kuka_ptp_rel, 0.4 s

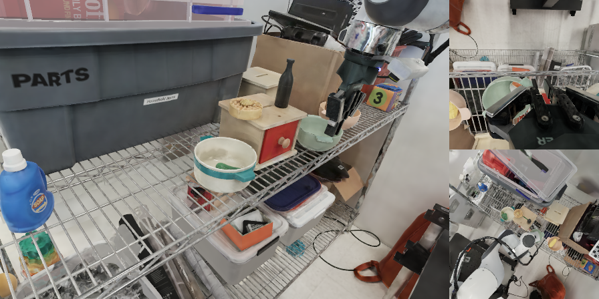R joints -30 38 11 -108 -3 147 -22, 603 -188 92, 4 10 -99, -7 99 9, 20. Camera 357 382 353, 61 -60 -51, -65 -75 10

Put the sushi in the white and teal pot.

PTP_REL {A1 -1.80, A2 7.65, A3 0.54, A4 15.41, A5 0.73, A6 -12.54, A7 -5.16}
GRIP(38.2)
